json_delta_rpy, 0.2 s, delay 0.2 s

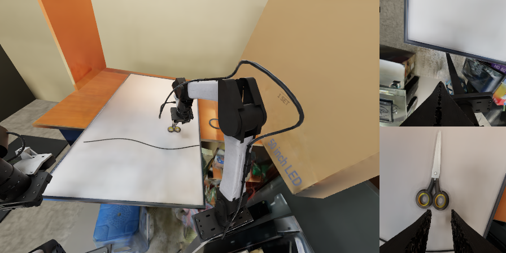R 439 -186 90, 33 -4 -94, -9 -100 1, 31. L 168 282 113, 5 -2 -100, -13 -99 1, 0. Camera -77 15 566, 67 -34 -66, -33 -93 16

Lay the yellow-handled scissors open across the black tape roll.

{"right": {"position": {"x": 0.6, "y": 0.7, "z": -13.9}, "rotation": {"roll": 0.0, "pitch": 0.0, "yaw": -0.3}, "grip": 0.34}}
